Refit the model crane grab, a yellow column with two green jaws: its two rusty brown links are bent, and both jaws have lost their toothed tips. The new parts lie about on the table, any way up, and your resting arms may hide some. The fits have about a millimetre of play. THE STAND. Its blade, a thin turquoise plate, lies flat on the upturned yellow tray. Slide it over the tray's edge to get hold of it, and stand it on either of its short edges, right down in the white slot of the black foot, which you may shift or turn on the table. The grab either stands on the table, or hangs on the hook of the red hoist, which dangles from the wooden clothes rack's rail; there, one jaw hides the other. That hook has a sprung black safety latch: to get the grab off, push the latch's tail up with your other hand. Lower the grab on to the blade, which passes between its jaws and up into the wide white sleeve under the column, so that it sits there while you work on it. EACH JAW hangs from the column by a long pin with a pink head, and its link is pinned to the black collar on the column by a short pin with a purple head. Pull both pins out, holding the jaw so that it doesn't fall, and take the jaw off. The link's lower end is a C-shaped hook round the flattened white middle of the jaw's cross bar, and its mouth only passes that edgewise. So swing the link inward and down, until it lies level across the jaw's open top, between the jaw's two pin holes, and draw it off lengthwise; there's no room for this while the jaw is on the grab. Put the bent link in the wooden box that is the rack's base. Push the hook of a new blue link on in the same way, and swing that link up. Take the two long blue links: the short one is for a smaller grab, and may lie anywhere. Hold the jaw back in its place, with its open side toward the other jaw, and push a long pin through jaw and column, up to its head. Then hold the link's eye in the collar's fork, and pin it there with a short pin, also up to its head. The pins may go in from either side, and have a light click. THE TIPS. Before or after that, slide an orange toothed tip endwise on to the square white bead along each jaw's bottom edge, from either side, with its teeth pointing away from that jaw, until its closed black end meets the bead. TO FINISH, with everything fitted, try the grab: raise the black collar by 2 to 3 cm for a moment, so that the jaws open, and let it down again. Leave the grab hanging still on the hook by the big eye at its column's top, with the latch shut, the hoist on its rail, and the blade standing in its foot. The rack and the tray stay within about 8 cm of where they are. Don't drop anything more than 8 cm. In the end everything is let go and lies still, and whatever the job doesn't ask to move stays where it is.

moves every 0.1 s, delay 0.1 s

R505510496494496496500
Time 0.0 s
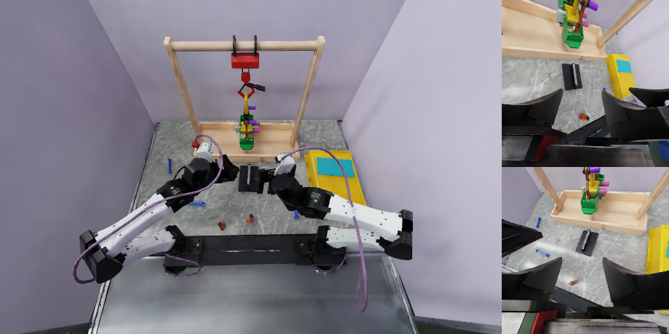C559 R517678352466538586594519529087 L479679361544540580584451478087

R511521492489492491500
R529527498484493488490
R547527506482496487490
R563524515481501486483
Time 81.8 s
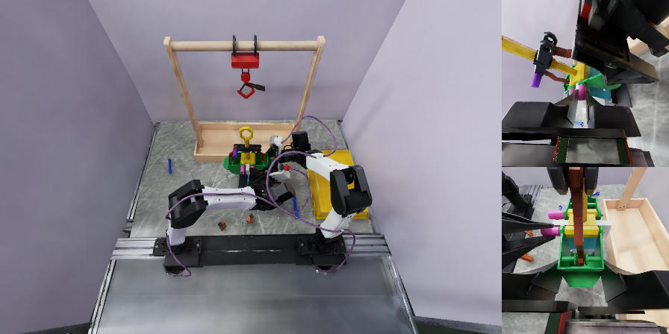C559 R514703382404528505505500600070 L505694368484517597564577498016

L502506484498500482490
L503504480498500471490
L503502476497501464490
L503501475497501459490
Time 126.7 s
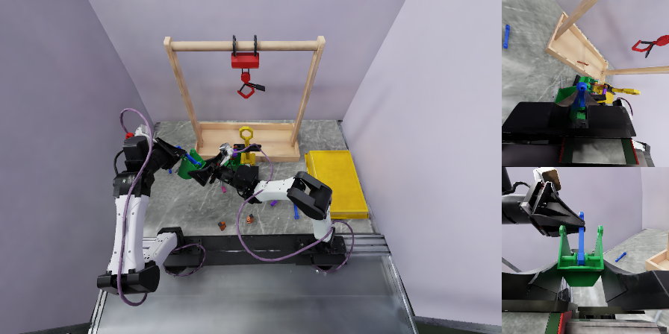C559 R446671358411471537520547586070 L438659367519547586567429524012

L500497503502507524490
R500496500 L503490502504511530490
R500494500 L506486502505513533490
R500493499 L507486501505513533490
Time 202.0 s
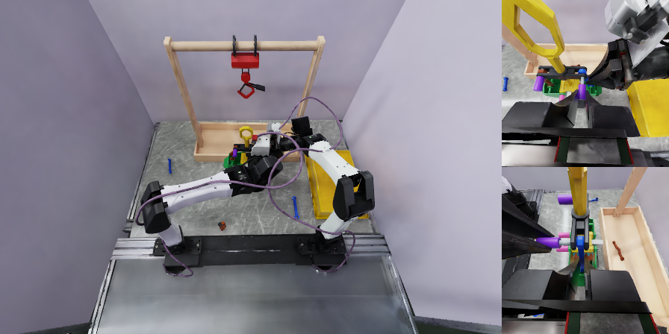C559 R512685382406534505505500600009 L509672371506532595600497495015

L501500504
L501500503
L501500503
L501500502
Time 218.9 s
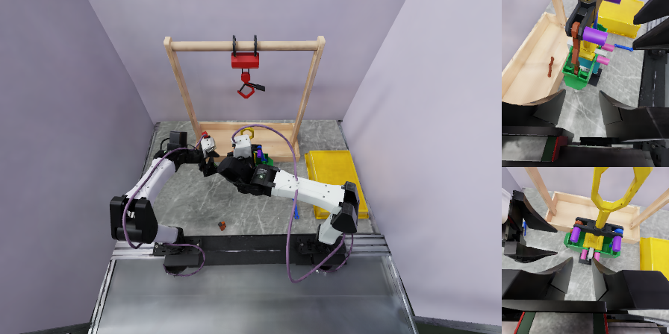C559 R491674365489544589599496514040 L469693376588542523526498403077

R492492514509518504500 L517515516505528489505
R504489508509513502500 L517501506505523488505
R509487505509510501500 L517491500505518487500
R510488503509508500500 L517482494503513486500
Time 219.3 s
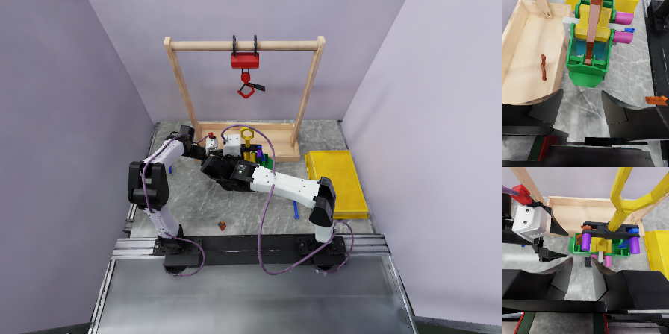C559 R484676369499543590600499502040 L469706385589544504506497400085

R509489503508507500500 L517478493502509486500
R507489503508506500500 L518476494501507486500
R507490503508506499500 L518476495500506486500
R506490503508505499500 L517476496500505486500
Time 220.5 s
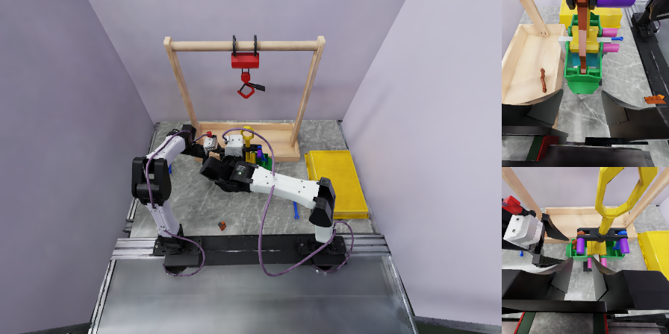C559 R487673370505536593600499495040 L473702384594534497497500400086

hold
hold
hold
hold
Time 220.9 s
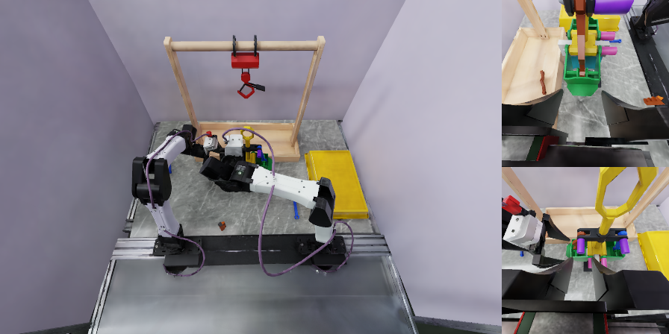C559 R487673370505536593600499495040 L473701383595532496496499400086

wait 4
R499500500 L504501501501500499500
R498500500501500500500 L510500502501500497500
R497500501 L513501501501500496500
R497501501 L516501498500501496500
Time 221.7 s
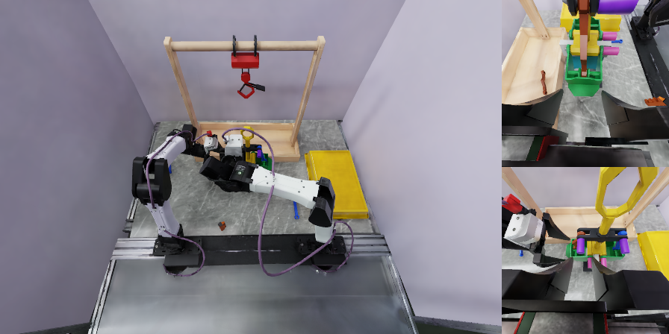C559 R487673370505536593600499495040 L473701384595532497497500400086

R497500504 L515498498501501495500
R497498505 L514495499502501495500
R498497508 L513494499502501495500
R498497508 L513493499502501495500
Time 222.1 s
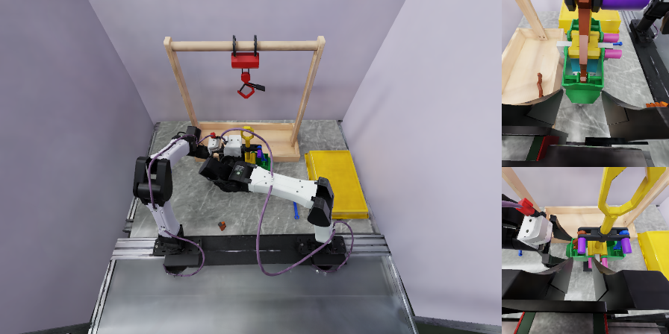C559 R486674370505536593600498495040 L477704384595530496496498400086

R499497511 L514492499503501494500
R500498513 L514493499503501494500
R500499514 L513493498502501495500
R500499514 L513493498503501495500
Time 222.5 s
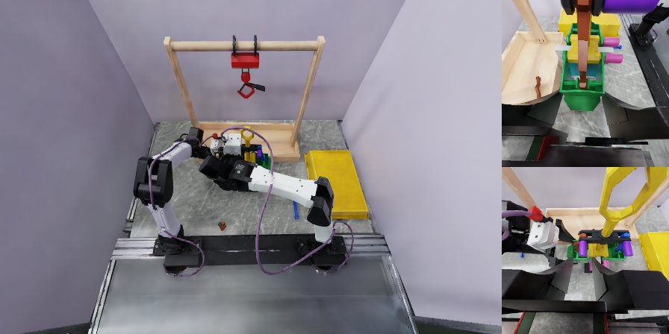C559 R486673372505536593600499495040 L481705383596527496496497400086

R499500511 L510493498502501496500
R500499511501499500496 L507493498503500497500
R500499512 L504491499503500497500
R500500511 L502492499503501498500
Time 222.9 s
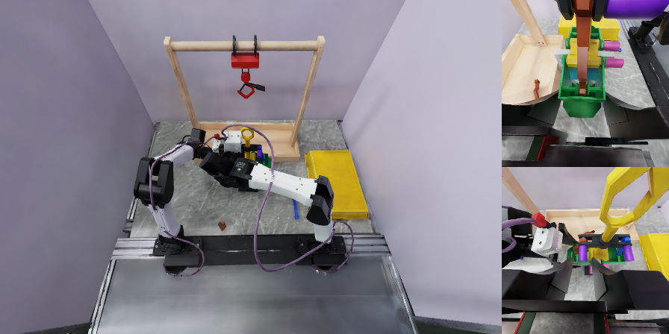C559 R486673374505535593600500495039 L484705383597525496496497400086

R501501508 L502492498503501498500
R502503505 L502493498503501498500
R501503503 L502494499
R502504503 L501495499
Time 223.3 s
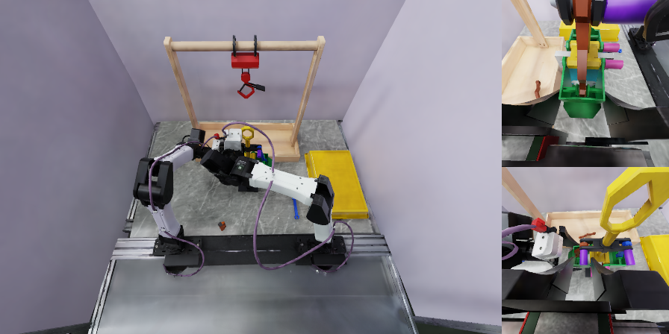C559 R485672376505535594600501495037 L484704383597524496496499400086

R502504503 L501498499
R503504503 L500502499
R503504502 L500503499
R502502501 L500502499
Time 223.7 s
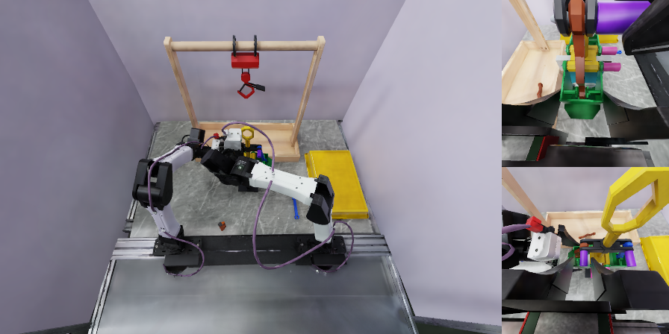C559 R485673377504535594600500495037 L484702383597523496496501400086

hold
R501498499
R501497499
R501498499
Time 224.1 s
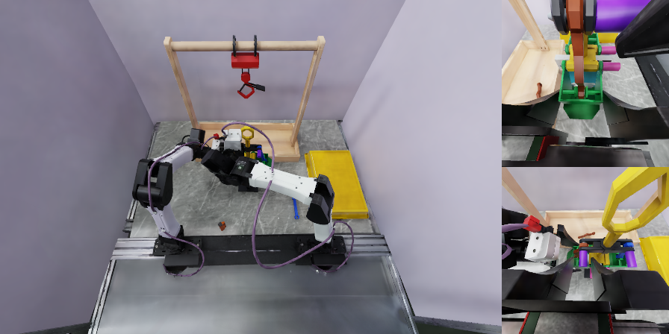C559 R486674377505535594600499496037 L484703383597523496496500400086

R501497499
R501497499
R501497499
R501497499
R501497499
R501497499
R501497499
R501497499
R501498499
R501498499
R500498499
R500499500
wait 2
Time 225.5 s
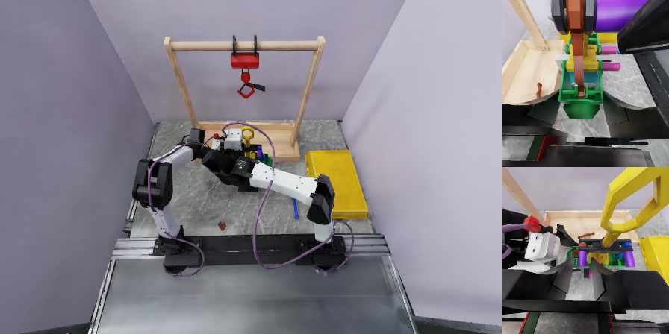C559 R486673377505535594600499496037 L484703383597523496496500400086

hold
R499500500500500500463 L500501500500500500460
R499500500500500500463 L500501500500500500460
R500500500500500500475 L500501500500500500460
R499499500500500500486 L500501500500500500460
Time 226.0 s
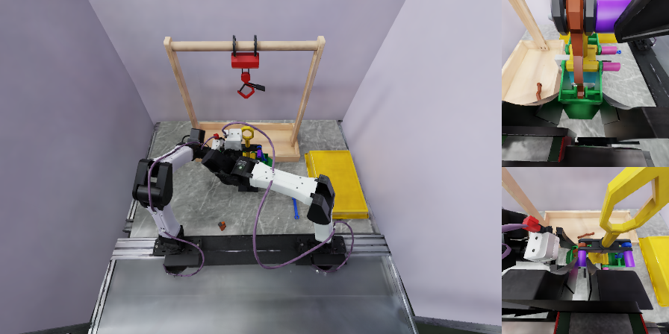C559 R486673377505535594600498495015 L484703383597522496496500400070

R499499500500500500486 L500501500500500500460
R499499500500500500486 L500501500500500500460
L500500501
L500501500
R499500499 L500501501
R499500498 L500501500
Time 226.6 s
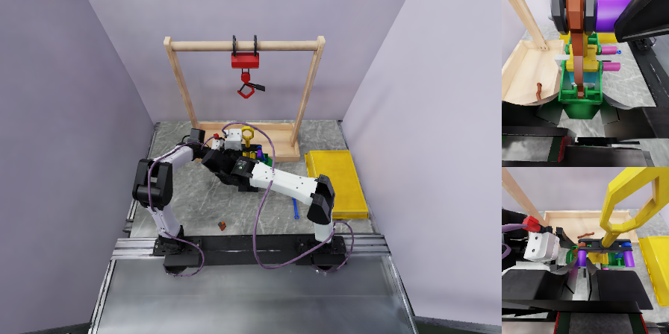C559 R486673377505535594600498495015 L484703383597522496496500400070

R499500497 L499501500
R500501496
R500501495
R501501493
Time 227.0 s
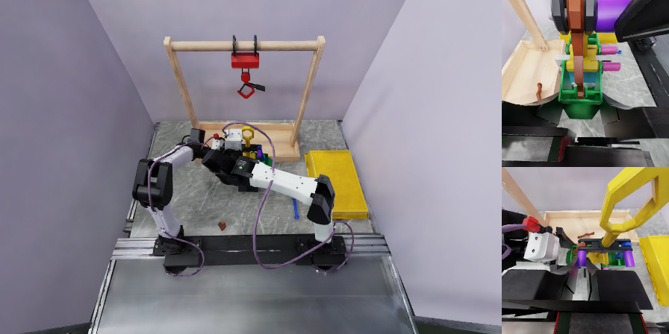C559 R486673377505535594600499495015 L484703383597522496496500400070

R501501489
R501501484
R501501480500500498490
R501501477
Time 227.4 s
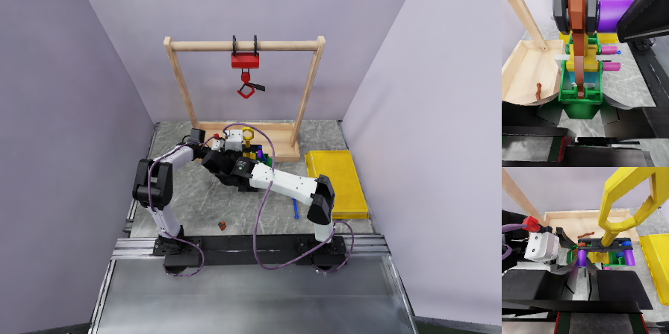C559 R486673376506535594600500494015 L484703383597522495495500400070

R501501478
R502500484
R501500488
R501500489
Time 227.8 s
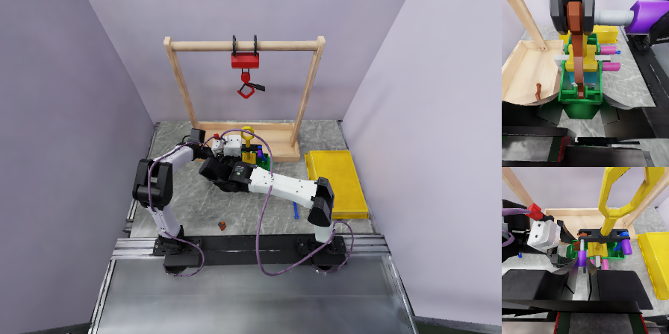C559 R486673370506534594600498494015 L484703383597522495495500400070

R500499489
R499498488
R499497490
R500498494
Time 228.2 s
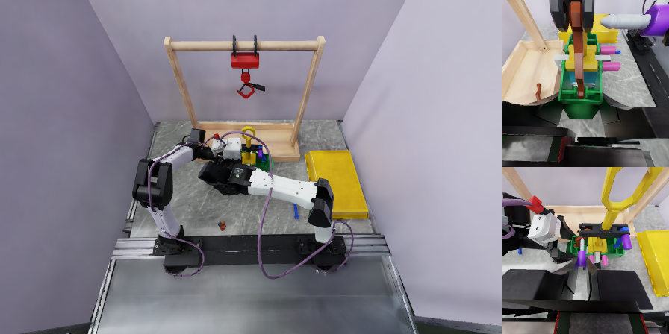C559 R486674367505536593600498495015 L484703383597522495495500400070

R501499497
hold
hold
hold
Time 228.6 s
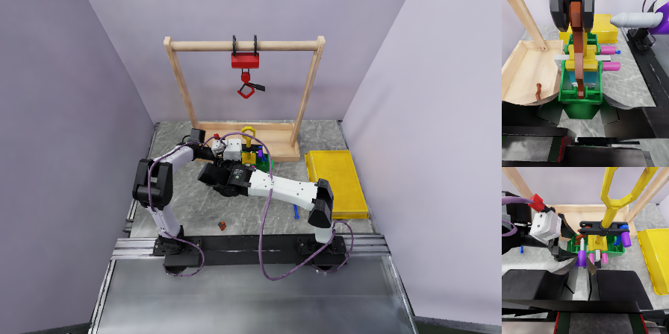C559 R486674366505536593600498495015 L484703383597522495495500400070

hold
hold
R507498491501503499490
R514498482500505497490
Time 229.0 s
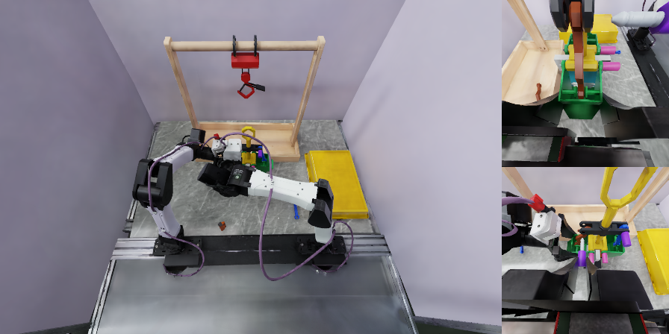C559 R486673366505536593600499495015 L484703383597522495495500400070

R502500469499504502490
R487504461498502507490
R483534465496502506490
R486561471494503503490
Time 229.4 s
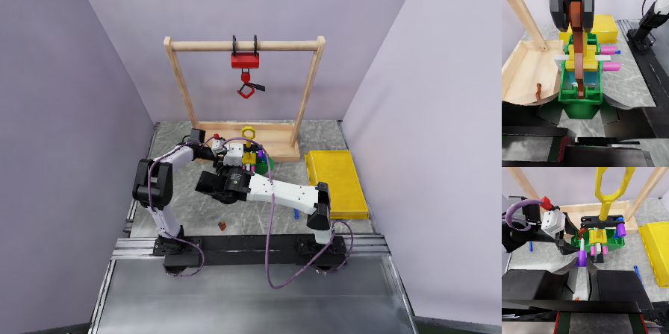C559 R484669356503536593600507494015 L484703383597522495495500400070

R498582480493505500490
R504594483492506498490
R510597482491506499490
R512595480491506501490
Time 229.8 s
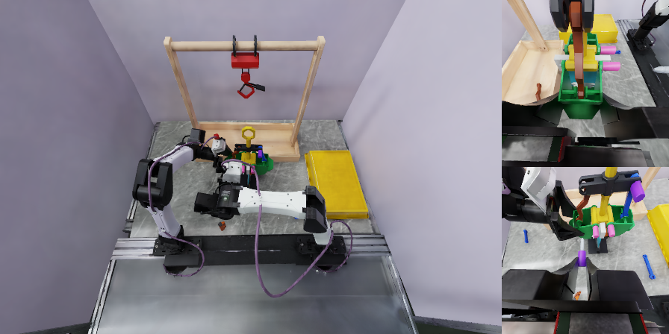C559 R483687349506540592599507491015 L484703383597522495495500400070

R516593479491505502490
R519591481492506502490
R528588487493506499490
R535585491493507495490
